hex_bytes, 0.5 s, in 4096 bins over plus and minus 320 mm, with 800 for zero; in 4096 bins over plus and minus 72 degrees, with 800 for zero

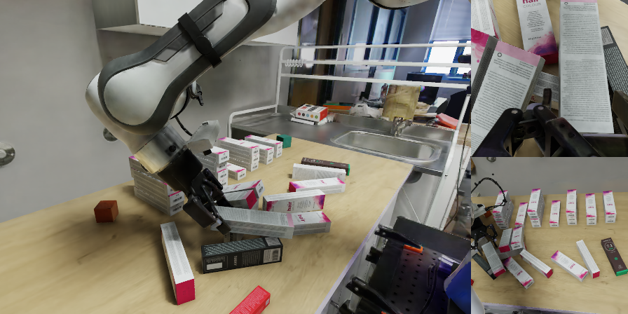R -11 302 439, 65 76 -3, -6 1 -100, 67. Camera 365, 1 35 94, 100 -2 0

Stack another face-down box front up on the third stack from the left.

7FF7FD8017F98077FBEDA
